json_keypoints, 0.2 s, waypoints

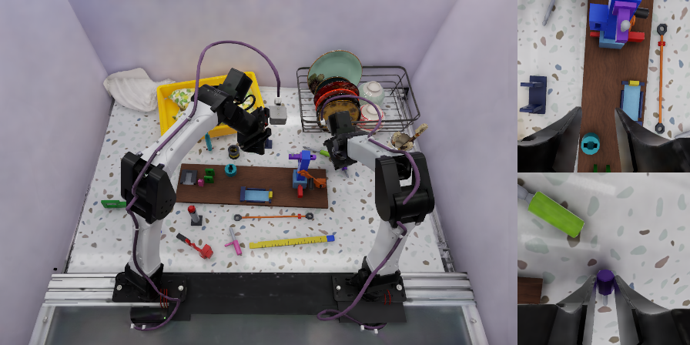R 399 -282 24, 43 -17 -89, 24 -92 30, 17. L 364 -8 189, 0 -70 -72, -100 -4 4, 36. Camera -159 8 966, 49 -1 -87, 0 -100 1
{"right": {"points": [347.6, -261.0, 130.2, 394.5, -264.6, 18.2, 403.4, -299.2, 29.3]}, "left": {"points": [364.6, 76.1, 275.3, 336.5, -8.7, 190.4, 392.1, -6.6, 188.2]}}

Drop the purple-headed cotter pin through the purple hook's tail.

{"right": {"points": [347.6, -258.9, 170.2, 413.7, -252.4, 69.7, 419.3, -272.7, 74.3]}, "left": {"points": [383.9, 117.8, 277.7, 358.3, 37.4, 187.1, 418.6, 43.0, 185.4]}}
